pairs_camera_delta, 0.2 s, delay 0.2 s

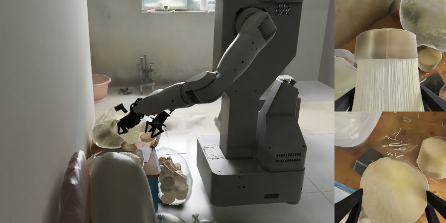R -100 129 2025, -56 81 -15, -48 -17 86, 73. L -226 93 1859, -50 56 66, 54 -39 74, 67. Camera 921, 0 -94 -34

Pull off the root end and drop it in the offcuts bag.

R: position x=+52 y=-1 z=+33 rotation rx=+2.9 ry=-0.7 rz=-1.4 grip=-33 | L: position x=+11 y=-3 z=+18 rotation rx=+2.0 ry=+2.2 rz=+5.4 grip=-26
